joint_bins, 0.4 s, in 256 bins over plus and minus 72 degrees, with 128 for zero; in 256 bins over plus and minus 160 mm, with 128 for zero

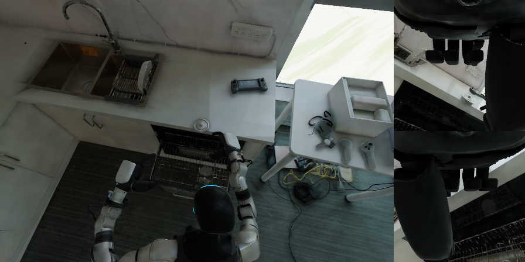R joints -65 -34 9 2 -38 37 34, 461 -64 10, 31 56 -77, -95 18 -26, 97, tips -7 -53 198, -6 -169 207, 2 -81 117, 27 -85 123, 49 -87 125. L joints 1 67 15 6 -18 -44 2, 310 204 138, 37 -85 -37, -82 -11 -56, 105, tips -30 -38 209, -28 -161 211, -24 -74 121, -47 -80 116, -69 -87 113. Camera 65 21 996, 43 0 -90, -4 -100 -1

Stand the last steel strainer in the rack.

121 147 119 135 129 142 111 254 128 128 128 128 128 128 128 128 128 128 128 128 128 128 128 128 128 128 128 128 128 128 255 128 128 128 128 128 128 128 128 128 128 128 128 128 128 128
